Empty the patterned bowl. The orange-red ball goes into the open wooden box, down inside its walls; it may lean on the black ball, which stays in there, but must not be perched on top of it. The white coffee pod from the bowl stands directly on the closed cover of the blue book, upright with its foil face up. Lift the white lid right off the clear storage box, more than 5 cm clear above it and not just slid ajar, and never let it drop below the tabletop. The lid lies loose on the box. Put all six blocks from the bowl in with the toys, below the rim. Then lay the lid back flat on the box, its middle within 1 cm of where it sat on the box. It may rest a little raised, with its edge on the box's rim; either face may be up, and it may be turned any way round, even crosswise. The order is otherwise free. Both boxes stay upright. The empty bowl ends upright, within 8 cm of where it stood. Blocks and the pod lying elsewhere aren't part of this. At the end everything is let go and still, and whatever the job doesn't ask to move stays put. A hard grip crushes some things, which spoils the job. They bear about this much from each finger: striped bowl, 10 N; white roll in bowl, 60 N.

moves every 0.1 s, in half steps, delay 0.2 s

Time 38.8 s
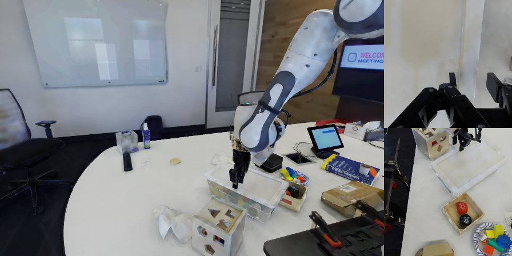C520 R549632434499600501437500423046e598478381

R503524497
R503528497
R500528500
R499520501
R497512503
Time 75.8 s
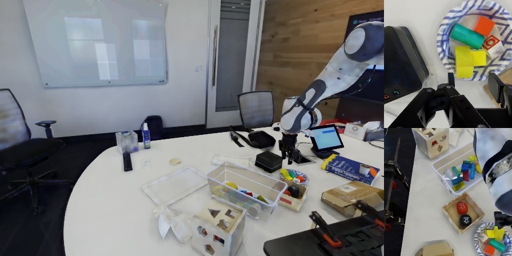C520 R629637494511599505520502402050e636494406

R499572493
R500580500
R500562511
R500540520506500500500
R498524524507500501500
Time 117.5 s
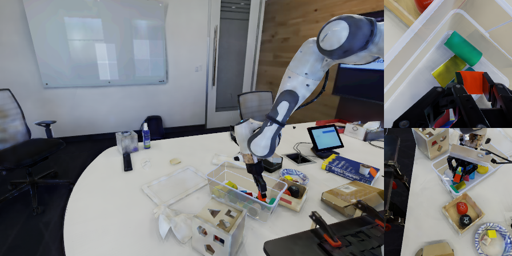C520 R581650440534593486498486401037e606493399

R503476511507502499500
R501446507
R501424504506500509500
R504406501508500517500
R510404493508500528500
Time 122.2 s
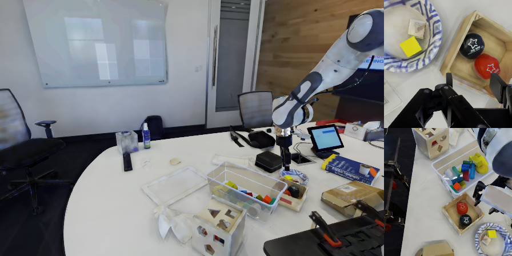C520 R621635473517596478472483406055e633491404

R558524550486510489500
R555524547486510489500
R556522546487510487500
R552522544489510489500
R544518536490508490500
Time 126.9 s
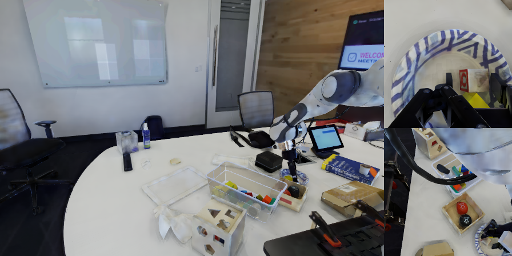C520 R641662484524589462454476414053e633527417

R503496494500500500460
R503496494500500500460
R503496494500500500466
R501496496500500500467
R500474494500500500467
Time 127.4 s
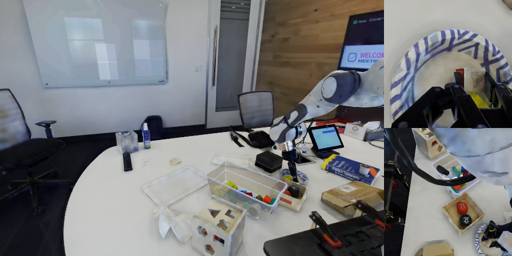C520 R642662485525589462454476414034e634526416

R500452494
R492420491
R486392489
R478370483
R469356474
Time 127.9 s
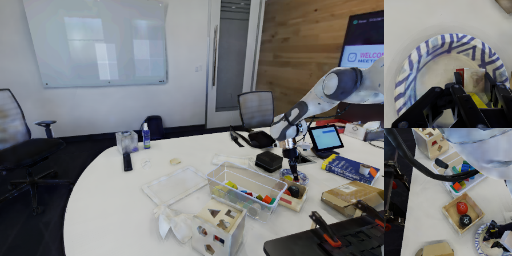C520 R642655486525590463455477414034e634521415

R473390470
R480428469494502500490
R488466470493502501490
R490488473493502501490
R490496479493502501490
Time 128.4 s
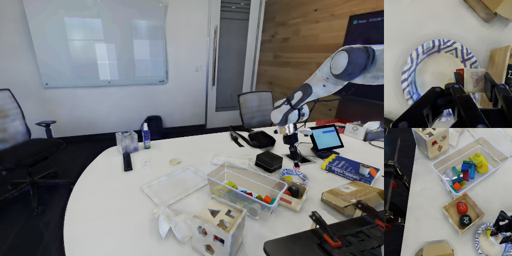C520 R639638485525590465455479413034e633508412

R490494484
R490490490
R493490496
R496490499
R497494500
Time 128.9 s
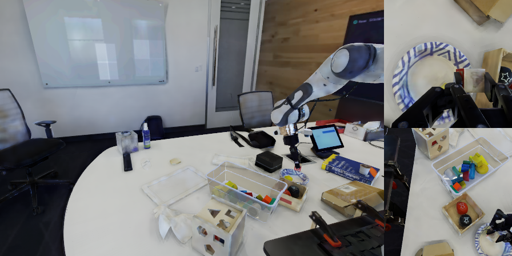C520 R639638482525589462455476414034e633507412

hold
hold
hold
hold
hold
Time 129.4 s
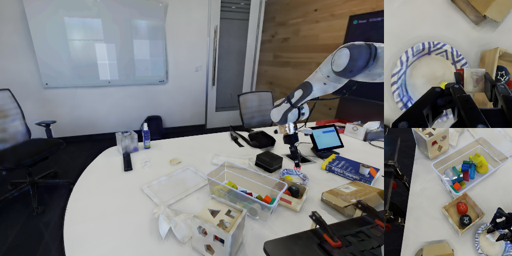C520 R638637482525589462454476415034e633505411

R473494490503498503490
R448484478504496504490
R425476467507494504490
R439478473508494503490
R437474470510494502490
R437474467511496503490
R427474463511496503490
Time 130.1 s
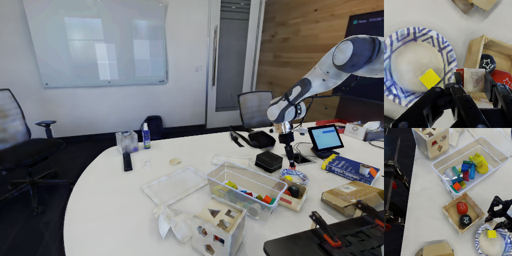C520 R627634478523590463457475413034e631501409

R447480471511496503490
R442478470513496502490
R438476468513496502490
R427474465513496504490
R444478474511496503490
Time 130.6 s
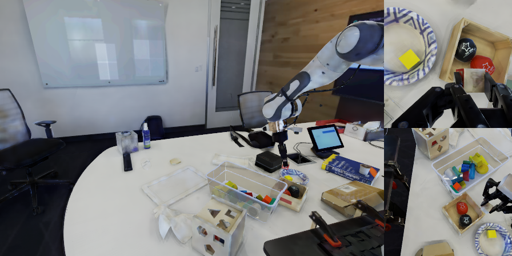C520 R615630472522592466460477411034e628493405

R439480473511496503490
R435482471513496504490
R425484467513496504490
R442488475511496503490
R439490475511496503490
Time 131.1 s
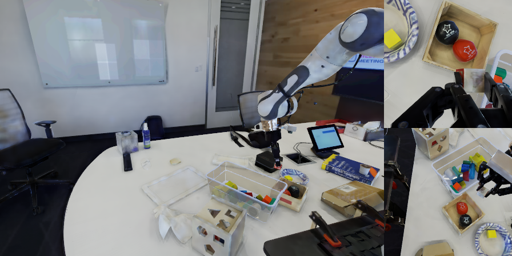C520 R602626466521593470463479409034e624487401

R432494474513496504490
R422496470514496506490
R439496478511498506490
R437496475511498506490
R432496477511496506490
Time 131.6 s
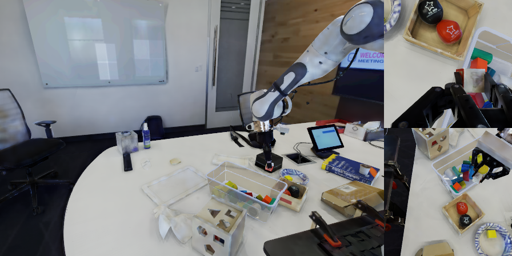C520 R589625459520595474466482408034e621484398

R422498472514496506490
R438498480513496504490
R437510478513496504490
R435522480514496506490
R444524485513496507490
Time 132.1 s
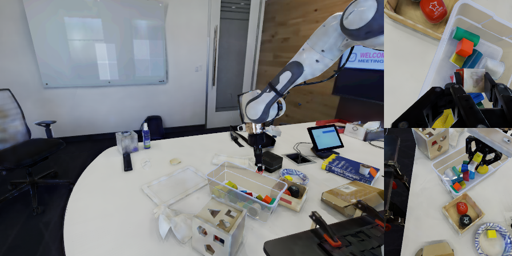C520 R577625453518596478469484406034e617482395

R460548494511496506490
R477572503513494504490
R489592511513494504490
R496610516511496503490
R497616520510496502490
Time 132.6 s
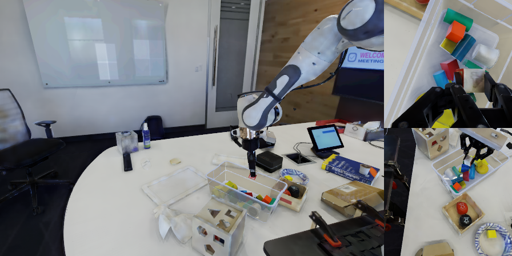C520 R569632449515597482472487405034e613485396

R497598523508498500490
R493580527508498500490
R490568532508498500490
R490546532508496500490
R490532532510496499490
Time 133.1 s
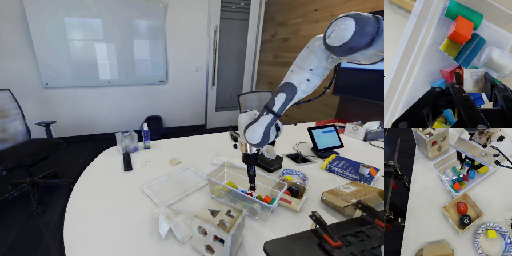C520 R570647447514597482472487405034e611492401

R491522531510496499515
R493516530510496499515
R494516528509498497515
R496516527509498497509
R496484521507498499500
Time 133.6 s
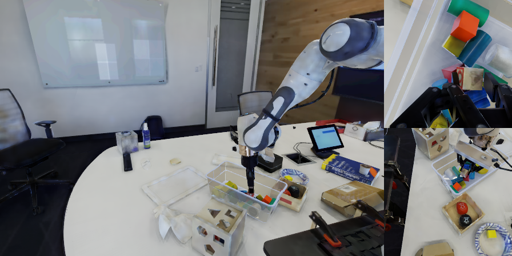C520 R570649449514598484472488405048e610495402

R496452513
R501420510508498509500
R508394506514500514500
R517380497520500523500
R527374485522498528500
